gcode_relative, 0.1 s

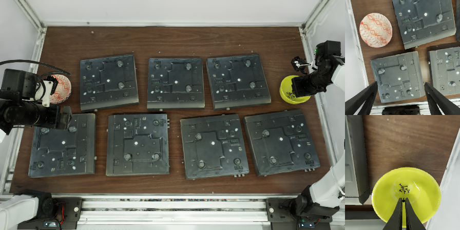R 409 -448 52, 20 2 -98, 18 -98 2, 4. L 265 362 162, 32 -4 -95, -13 -99 0, 87. Camera -1 6 861, 36 0 -93, 0 -100 0

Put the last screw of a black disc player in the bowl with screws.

T1 G91 G1 X-0.2 Y0.1 Z-2.0 A0.0 B0.0 C0.0 S0.0
T2 G91 G1 X0.0 Y0.0 Z0.0 A0.0 B0.0 C0.0 S88.2
